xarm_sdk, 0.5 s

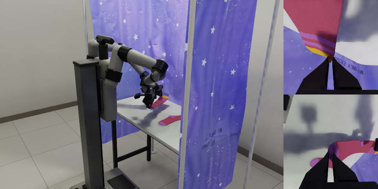R 318 -55 91, 23 17 -96, 80 53 29, 9. L 555 96 91, 60 1 -80, -41 86 -30, 9. Camera -733 -1428 823, 55 76 -34, 81 -58 0
right.set_servo_cartesian([318.4, -55.3, 90.9, 163.3, -0.6, 124.0])
right.set_gripper_position(84)
left.set_servo_cartesian([555.3, 95.6, 91.3, -159.3, 31.6, -143.5])
left.set_gripper_position(80)

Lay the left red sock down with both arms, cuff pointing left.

right.set_servo_cartesian([332.5, -55.0, 92.8, 163.5, -0.6, 138.3])
right.set_gripper_position(0)
left.set_servo_cartesian([524.2, 144.4, 94.1, -161.8, 31.7, -130.5])
left.set_gripper_position(0)
